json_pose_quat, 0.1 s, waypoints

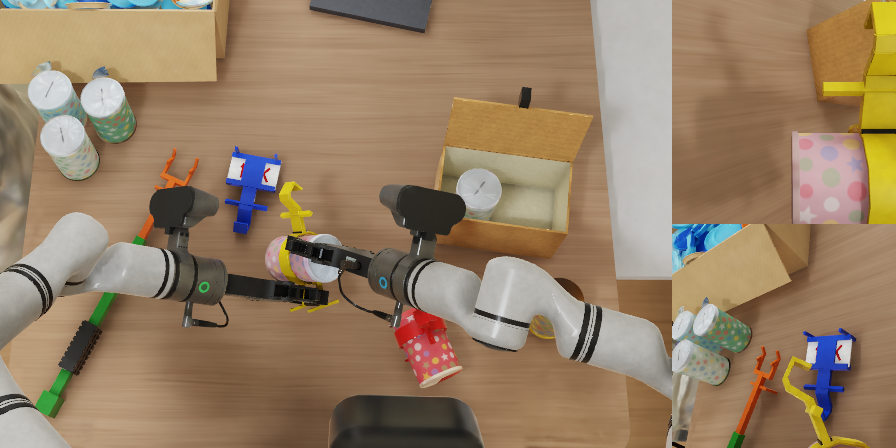R 378 78 157, 42 59 -68, 8 -78 -62, 62. L 324 91 120, 5 -78 -63, -22 -62 75, 40. Camera -6 51 1324, 34 0 -94, 1 -100 0
{"right": {"position": [0.378, 0.078, 0.157], "rotation": [0.332, -0.917, 0.034, -0.219], "gripper": 0.062}, "left": {"position": [0.324, 0.091, 0.120], "rotation": [0.425, 0.898, -0.087, 0.072], "gripper": 0.040}}

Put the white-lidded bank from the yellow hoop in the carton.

{"right": {"position": [0.368, 0.078, 0.154], "rotation": [0.331, -0.918, 0.027, -0.216]}, "left": {"rotation": [0.426, 0.898, -0.086, 0.072], "gripper": 0.000}}
